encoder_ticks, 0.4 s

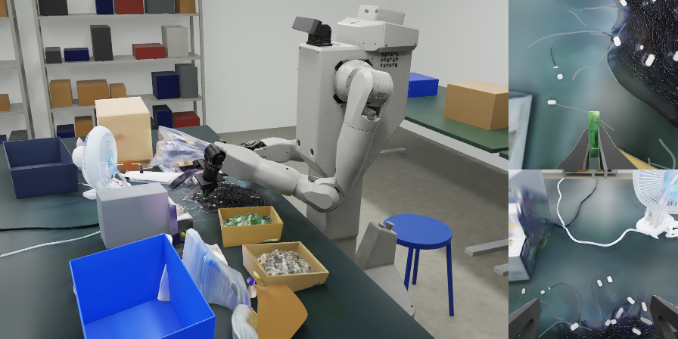R joints 30 -4 -4 127 -4 -25 1, 456 -255 159, 95 -1 -31, -1 -100 1, 89. L joints 13 -5 -26 -96 -75 46 95, 511 -109 112, 10 -40 -91, -97 -26 1, 8. Camera 966 1699 892, -32 -88 -34, -94 34 0
2387,2008,2005,3492,2004,1761,2056,89,2191,1994,1748,950,1197,2569,3129,8

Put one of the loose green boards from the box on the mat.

2384,2008,2006,3493,2005,1757,2055,89,2220,1972,1712,1050,1202,2589,3066,2
